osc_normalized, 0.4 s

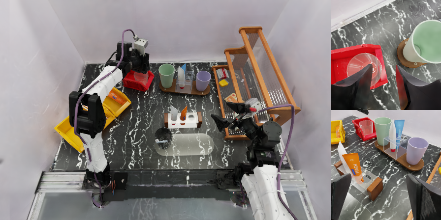R 245 -214 227, 80 60 5, 60 -80 -1, 90. L 546 129 182, 72 -46 -52, -50 -86 6, 35. Camera -123 11 849, 51 2 -86, 0 -100 -2

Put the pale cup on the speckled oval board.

[0.000, 0.000, 0.000, 0.000, 0.000, 0.000, -0.99, 0.060, 0.181, -0.153, -0.036, 0.033, 0.123, 0.21]
